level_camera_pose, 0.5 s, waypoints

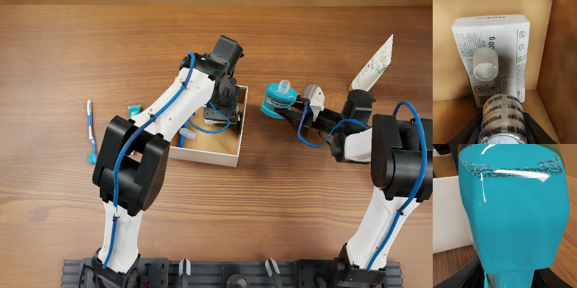R 167 862 380, -87 20 46, 46 0 89, 31. L 31 855 366, 25 97 9, 16 -13 98, 31. Camera 927, 0 95 30, 100 0 0
R542715345413520546546500589031 L508714341525597509516487598031

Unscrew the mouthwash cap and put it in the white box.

R543717346415522548550500587020 L507716340524597507514490599020
